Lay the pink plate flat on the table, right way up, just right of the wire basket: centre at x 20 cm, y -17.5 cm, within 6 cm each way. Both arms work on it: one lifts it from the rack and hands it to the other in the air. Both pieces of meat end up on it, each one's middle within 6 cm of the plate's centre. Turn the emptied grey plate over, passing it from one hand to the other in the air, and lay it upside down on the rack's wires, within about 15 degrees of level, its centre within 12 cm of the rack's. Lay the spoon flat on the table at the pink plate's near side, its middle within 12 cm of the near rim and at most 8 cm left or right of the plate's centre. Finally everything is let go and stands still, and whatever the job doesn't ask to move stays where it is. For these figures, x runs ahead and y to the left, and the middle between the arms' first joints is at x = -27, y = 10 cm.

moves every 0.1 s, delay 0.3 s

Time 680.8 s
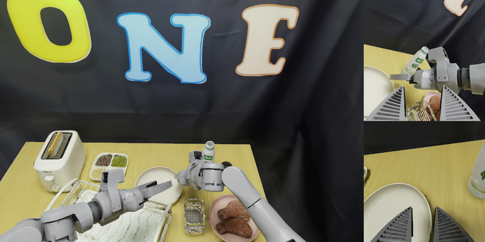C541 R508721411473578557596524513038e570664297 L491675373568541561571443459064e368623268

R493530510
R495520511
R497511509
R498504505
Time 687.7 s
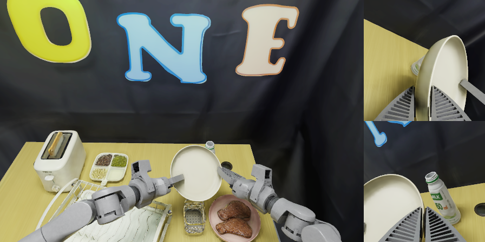C541 R545691402449534579583544534005e603658251 L506692390556554562576436487028e386647290

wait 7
R500500500500500500535
R500500500500500500535
R500500500500500500525
R500500500500500500505 L502499499
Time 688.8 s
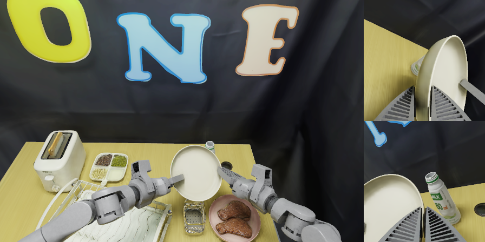C541 R545691402449533579583544534010e603658251 L506692391556554562576436487027e386647290

L502499499
L502499499
hold
R504497494
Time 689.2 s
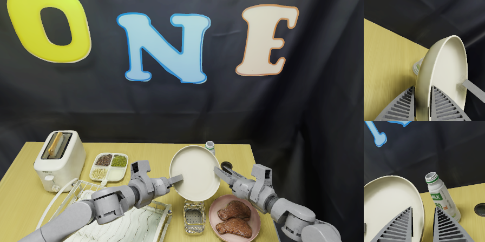C541 R545691402449533579583544534038e603657251 L505693391556555562576437487027e386647290

R507495489
R512496478
R518496471
R525503469 L487495499506499501490
R530510469 L474492499512499501490
R527512477 L452491496520498502490
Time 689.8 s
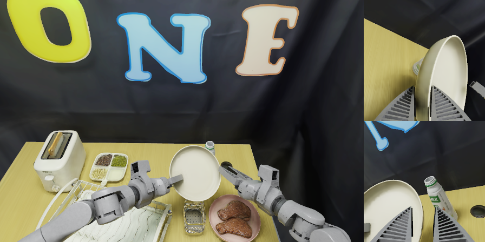C541 R550687398450532580583543534038e605655246 L505693391556555562576437487027e385646289

R522514484 L437491492526497503490
R511509492 L434497483526495505490
R505506496 L437501478525493508490
R501504498 L441500475524491510490e494500458
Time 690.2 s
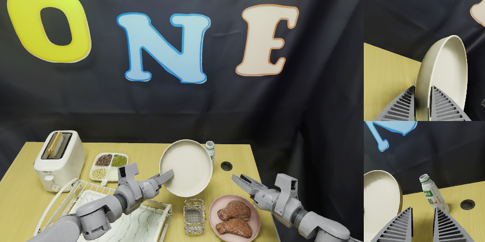C541 R560687389449532580583544535038e607651237 L492685392554538575577443473027e378643278

R501503499 L442500474524489510490e501511459
R501503500 L444503472523489509490
R501503499 L443499474524488510490
R501502499 L442497477524488511490
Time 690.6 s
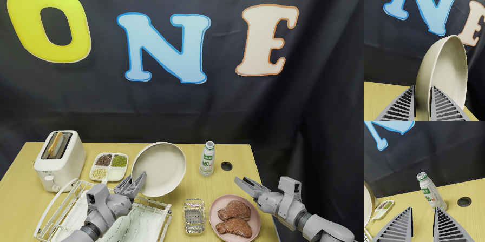C541 R562688388449533580583544534038e607650235 L468680385543510590586467462027e372638261

L443496478524488510490
L452496483520490515490e516522478
L462498487515491519490e510512481
L474503490509492523490
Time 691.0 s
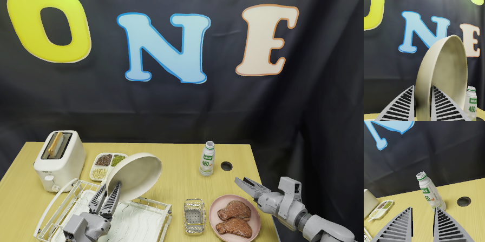C541 R562688388449533580583544534038e607650235 L447678375531482593594494468027e376646249

L482504493506492526490
L486505494504492529490
L487505494503493529490
L488506494503493529490
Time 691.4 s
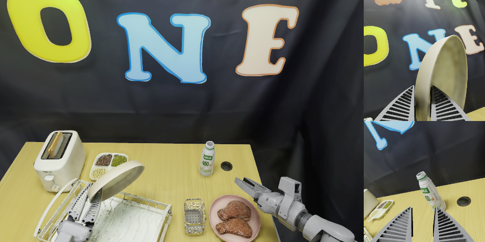C541 R562689388449533580583544534038e607650235 L435676370528471592594529480027e379649242

L488505493504493530490
L488504493504493530490
L488504493503493529490e497484481
L488504493504493529490e499486480
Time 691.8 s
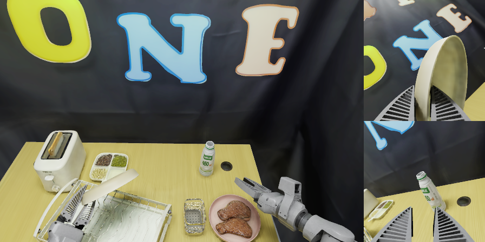C541 R562689387449533580583544534038e607650235 L430677369530477593574566492027e375641236

L487505493504493528490
L487503494504492528490
L487502494504492529490
L489502495503494522490
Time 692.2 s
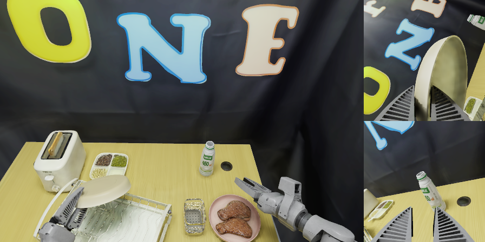C541 R562689387449533580583544534039e607650235 L426678366530484594540592503027e373634230

L492501497502496515490
L496500499501498507490
L497499500
hold
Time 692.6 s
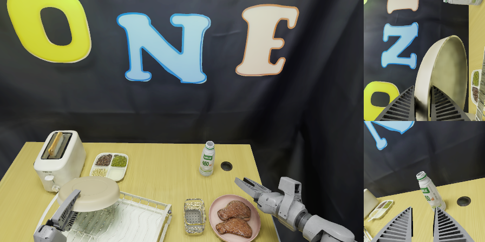C541 R562689387449533580583544534039e607650235 L422679364527489596505599510027e373630225

L498499500
L498499500
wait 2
L499509500
L499520500
L499519502
L500512503
